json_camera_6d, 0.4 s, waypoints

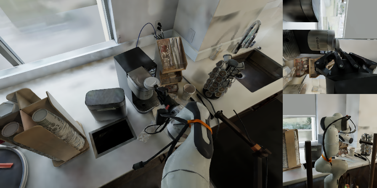R 82 -34 780, -49 -68 54, -3 -61 -79, 14. Camera 958, 0 -57 -82
{"arm": {"position": [0.082, -0.034, 0.780], "rotation": [-0.872, 0.403, -0.280, -0.026, -0.607, -0.794], "gripper": 0.014}}

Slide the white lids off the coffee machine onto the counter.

{"arm": {"position": [0.092, -0.007, 0.749], "rotation": [-0.872, 0.401, -0.281, -0.026, -0.612, -0.790], "gripper": 0.000}}
